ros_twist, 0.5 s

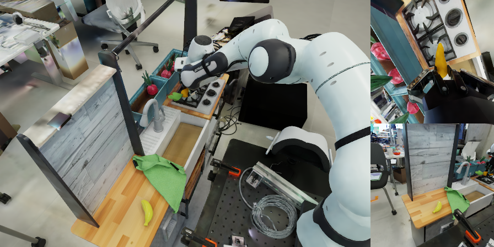R 644 -489 107, 26 -14 -96, -89 36 -29, 32. Camera 245 361 914, 29 -60 -74, -90 -43 0

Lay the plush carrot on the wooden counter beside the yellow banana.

twist: {linear: {x: -0.069, y: 0.275, z: 0.030}, angular: {x: 0.13, y: 0.07, z: -0.44}}
gripper: {position: 0.000}
